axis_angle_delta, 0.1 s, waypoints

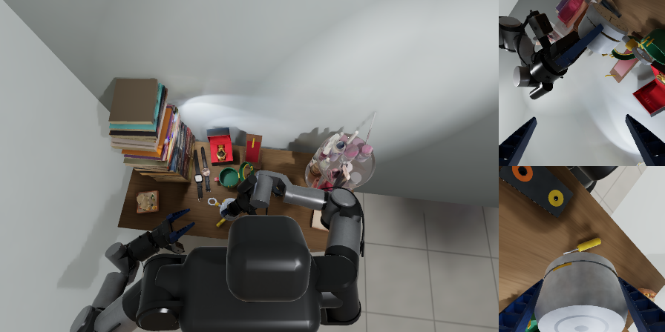R 251 76 105, -15 41 -90, -54 73 42, 86. L 208 231 206, 54 -84 2, 59 36 -73, 100. Camera 70 10 1239, 32 -1 -95, 1 -100 1

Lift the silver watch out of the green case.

right position: 2.2 -5.4 -5.1; rotation: -0.43 -0.79 0.43 24.6; gripper: 7.3
left position: -0.1 0.0 -0.2; rotation: 0.22 0.89 0.39 0.3; gripper: 10.1
